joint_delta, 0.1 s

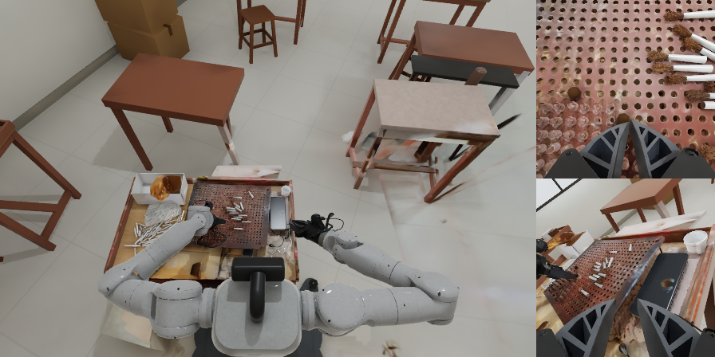R joints -5 -4 -33 -124 94 -2 6, 377 -133 160, 58 70 -42, 52 -71 -48, 22. L joints 64 -34 -48 -116 -116 44 68, 421 218 75, 41 -4 -91, -5 -100 2, 12. Camera -129 -11 1255, 56 -1 -83, 1 -100 2

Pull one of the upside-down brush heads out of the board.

R500500500500500500500499 L495498508510513500490499
